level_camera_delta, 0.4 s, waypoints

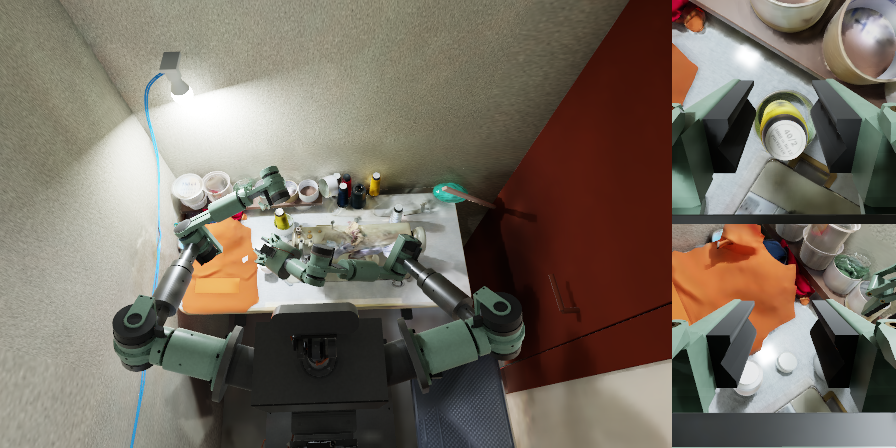R -256 1177 556, -58 57 58, 50 -31 81, 33. L -247 1264 778, -12 95 28, 83 -5 55, 33. Camera 1428, -1 88 48, 100 1 0

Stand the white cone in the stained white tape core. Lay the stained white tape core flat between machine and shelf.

R581440539490490490525 L484495520489468488502
